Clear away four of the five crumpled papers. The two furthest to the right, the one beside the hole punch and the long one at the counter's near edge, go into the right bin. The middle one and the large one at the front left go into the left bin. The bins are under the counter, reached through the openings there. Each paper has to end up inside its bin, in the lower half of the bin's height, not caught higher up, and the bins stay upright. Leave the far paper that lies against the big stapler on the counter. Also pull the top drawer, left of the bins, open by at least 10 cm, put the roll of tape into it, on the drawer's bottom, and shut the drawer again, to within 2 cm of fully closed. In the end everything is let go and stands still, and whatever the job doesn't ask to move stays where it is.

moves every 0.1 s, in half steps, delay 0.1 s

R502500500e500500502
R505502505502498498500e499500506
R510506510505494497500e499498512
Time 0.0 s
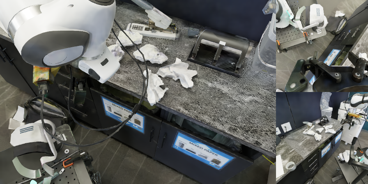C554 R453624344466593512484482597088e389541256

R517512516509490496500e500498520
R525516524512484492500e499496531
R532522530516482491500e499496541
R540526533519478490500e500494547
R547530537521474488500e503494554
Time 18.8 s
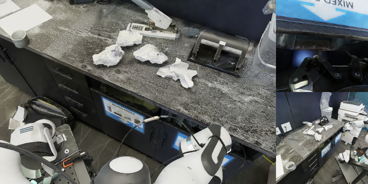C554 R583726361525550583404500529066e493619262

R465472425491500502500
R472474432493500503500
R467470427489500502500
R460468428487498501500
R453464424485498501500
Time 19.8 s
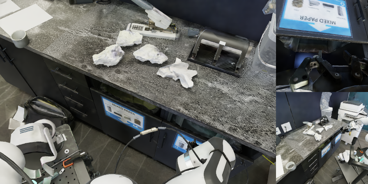C554 R573717336522560577404499528066e488597249

R440354473477474503512
R436346500479468502512
R438350530483466502516
R443360547483466502506
R454378570485466501508
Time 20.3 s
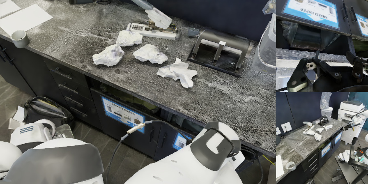C554 R565691332511568573401500514082e477572253

R465392586486466499500
R477418597488472499500
R490438600490476498500
R501452600494478499500
R509470574496484499500
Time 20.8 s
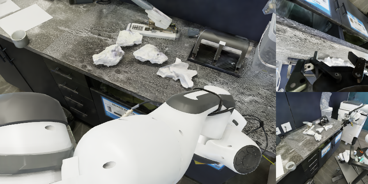C554 R559673346499573569400500498087e470561263

R513472572496484499500
R515470579496484499500
R517466590498482498500
R519472584498486498500
R520480578500486498500
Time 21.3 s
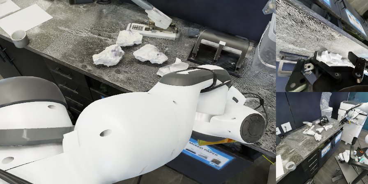C554 R558667358493574566400500490087e470561269

R520488568500488500500
R521492562500488500500
R522494558500490500500
R521496554500490498500
R518498547500492498500
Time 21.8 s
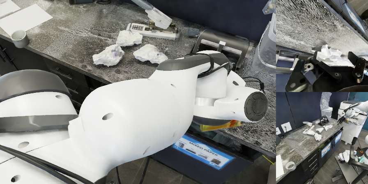C554 R558663367490575565401499485087e471563273

R517498543500492498500
R518500541500492500500
R518500539500492500500
R518500539500494498500
R517502534
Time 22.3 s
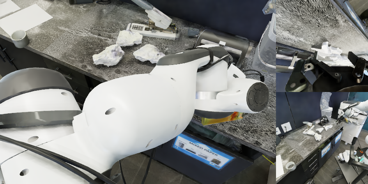C554 R558661371488575565402499483087e472564275

R516504530
R517506524
R518508522
R516508522
R516508522
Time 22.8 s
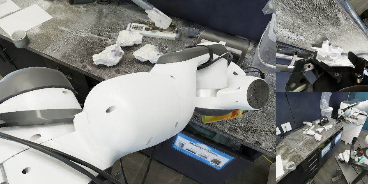C554 R559660372488576564402500482087e472564275

R514506521
R511504517
R506500511
R503498505
R500496500
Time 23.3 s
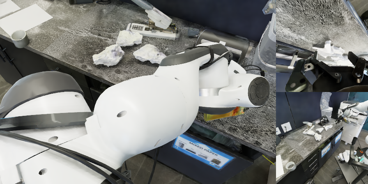C554 R561662375488576564402500481087e475567276

R497494497
R495496495
R495498495
R495498495
R495500495
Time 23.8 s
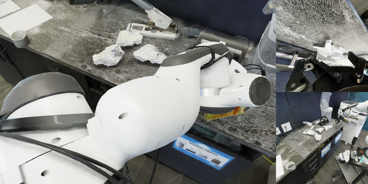C554 R561662376488575565402500481087e475568276

R495500495
R495500497
R495500497
R495500497
R495500497
R497498495
R499498496
hold
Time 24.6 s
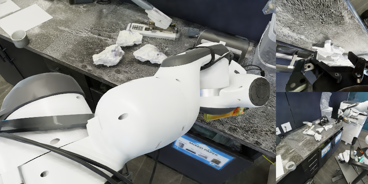C554 R561662375487575565402500481087e475568276

hold
hold
hold
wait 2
R500526518512498503500
R499550534521498505500
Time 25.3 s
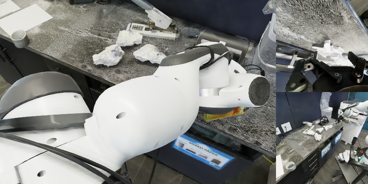C554 R560662375487575564402500481087e475568276

R501560543525498506500
R504570558528500504500
R509568563526500502500
R513554564524502501500
R517540563518502500500
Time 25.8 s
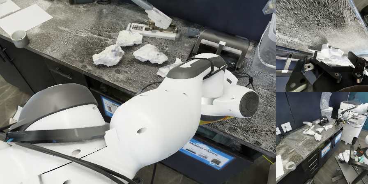C554 R556672380483569570402498478087e479573275

R520530558515504499500
R521524554513504497500
R520522549511504496500
R519520543511502498500
R520520539509502498500
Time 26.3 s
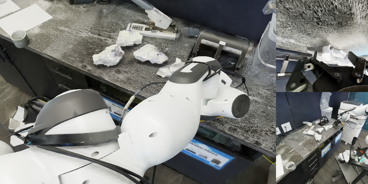C554 R555677386482567572402498478087e482579277

R521520537509504498500
R521522535509504498500
R519524535507504497500
R520520531507504497500
R521516527507504497500
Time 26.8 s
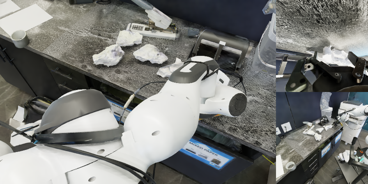C554 R555679389482566573403498478087e483581278

R522514521507504497500
R522512519507504497500
R523512517507504497500
R519512516507502497460
R512510513504502499460
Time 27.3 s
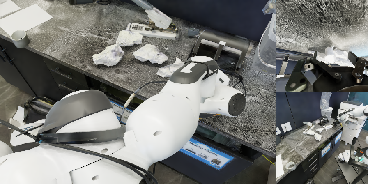C554 R556680391483565574402499479085e484583279

R507506508502500498460
R503502503500500500460
R500498498500500500460
R498496498500500500460
R497496495498500500460
